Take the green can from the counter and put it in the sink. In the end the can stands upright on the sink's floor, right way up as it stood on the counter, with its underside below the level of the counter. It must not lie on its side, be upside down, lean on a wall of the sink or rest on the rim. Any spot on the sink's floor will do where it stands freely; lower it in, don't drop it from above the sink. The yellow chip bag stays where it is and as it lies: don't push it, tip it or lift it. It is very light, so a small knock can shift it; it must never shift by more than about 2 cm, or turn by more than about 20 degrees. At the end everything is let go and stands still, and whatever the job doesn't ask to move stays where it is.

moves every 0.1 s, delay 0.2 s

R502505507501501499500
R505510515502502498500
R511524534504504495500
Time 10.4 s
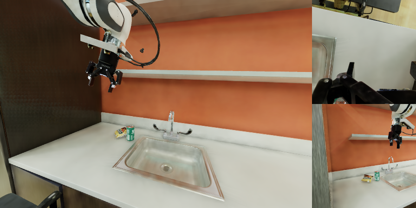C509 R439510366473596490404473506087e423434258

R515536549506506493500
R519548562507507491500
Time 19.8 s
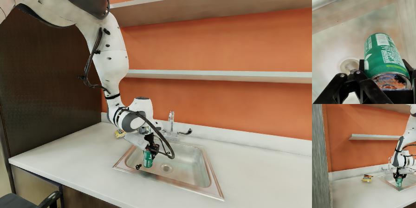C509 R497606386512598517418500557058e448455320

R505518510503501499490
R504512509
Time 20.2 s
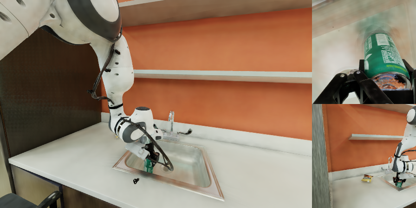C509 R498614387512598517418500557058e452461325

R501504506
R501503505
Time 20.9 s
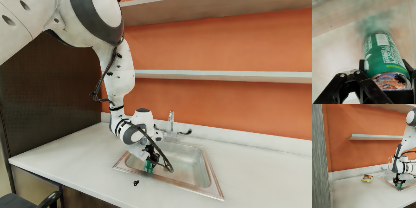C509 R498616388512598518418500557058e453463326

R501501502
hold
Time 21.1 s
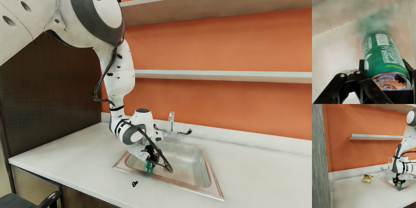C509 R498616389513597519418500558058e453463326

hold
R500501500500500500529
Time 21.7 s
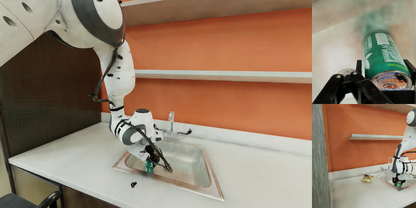C509 R499616389513597520418499558075e454463326

R497488496
R494471492
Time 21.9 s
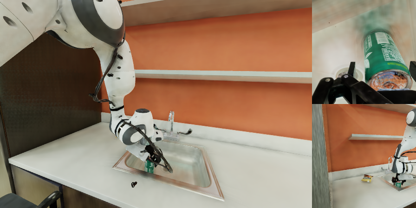C509 R499616389513597520418499558087e454463326

R492454488
R487435481
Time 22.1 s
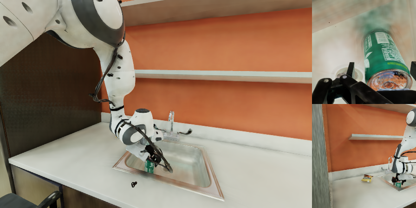C509 R499615390514597521418499558087e453462325

R483421474
R480419470498500502500
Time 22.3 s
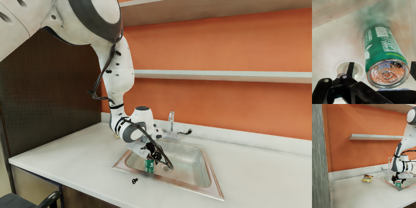C509 R500609390515597521418500557087e450458323

R478423467498501503500
R479441469498501503500
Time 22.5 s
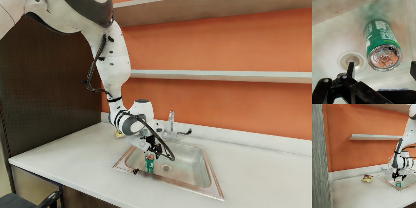C509 R500597388516596521418501557087e445451317

R481457471497501503500
R484476477497501502500
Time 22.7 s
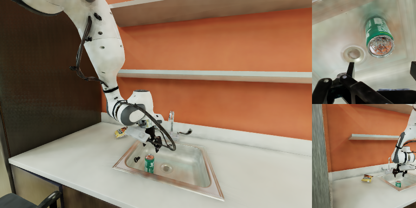C509 R498587386515596522418500557087e441445310

R487488482497501502500
R489496486497501502500
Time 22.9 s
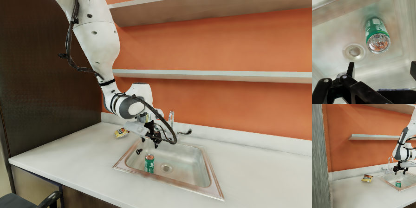C509 R497582384515596522417500556087e439442305

R491498488497501502500
R492498489497501501500
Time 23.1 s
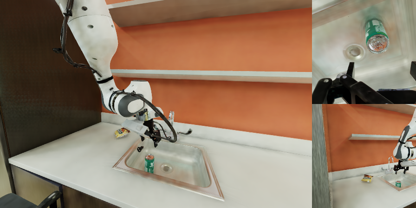C509 R496581383515597522417500556087e438441303

R493497490498501501500
R494496491
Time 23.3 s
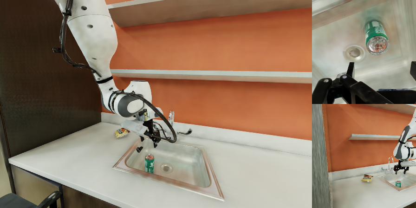C509 R496582382514597521417500556087e438441303

R495496494
R497497496
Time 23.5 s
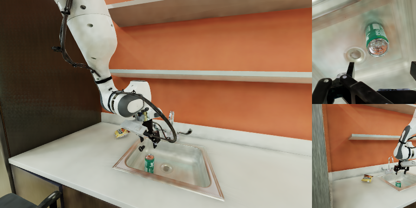C509 R495582381514597520418500557087e437441302

R499498499
hold
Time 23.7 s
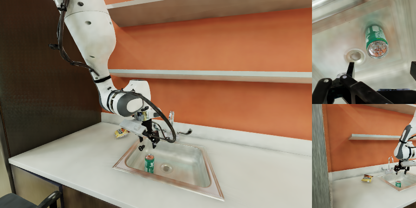C509 R494581380514597520418500557087e437440301

hold
R501501501
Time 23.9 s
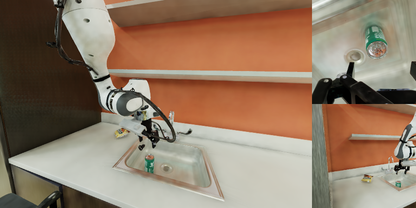C509 R494581380514597520418500557087e437440300

R501501501
R501501501
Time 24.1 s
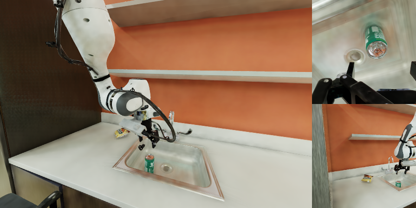C509 R494581380514597520418500557087e437440300

R501501501
R501501501
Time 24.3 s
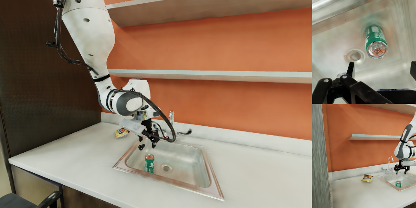C509 R494581380514597520418500557087e437440300

R501501501
R501501501
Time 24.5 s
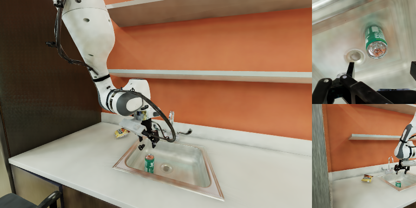C509 R494581380514597520418500557087e437440300

R501501501
R501501501
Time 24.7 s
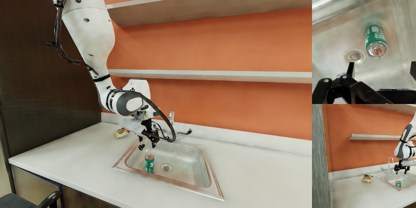C509 R494581380514597520418500557087e437440300

R501501501
R501501501
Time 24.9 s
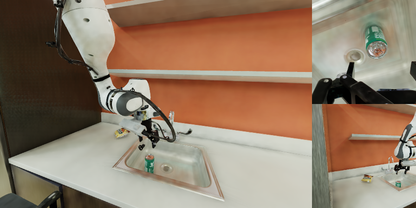C509 R494581380514597520418500557087e437440300

R501501501
R501501501
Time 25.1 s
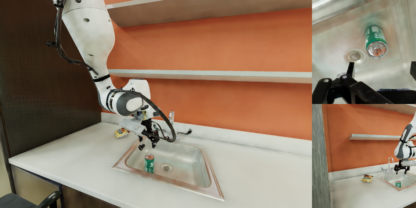C509 R494581380514597520418500557087e437440300

R501501501
R501501501
done
